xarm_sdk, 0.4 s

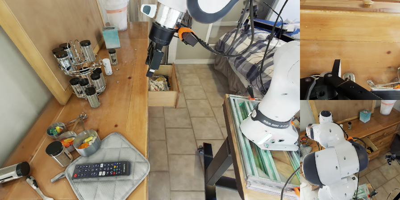R 508 36 187, 30 15 -94, -30 95 5, 88. Camera 384 500 485, 18 -70 -69, -97 -23 -2
arm.set_servo_cartesian([508.4, 36.0, 187.0, 176.7, 19.4, -163.4])
arm.set_gripper_position(850)

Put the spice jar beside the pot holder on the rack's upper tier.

arm.set_servo_cartesian([595.3, 166.9, 155.8, 177.5, 23.9, -159.9])
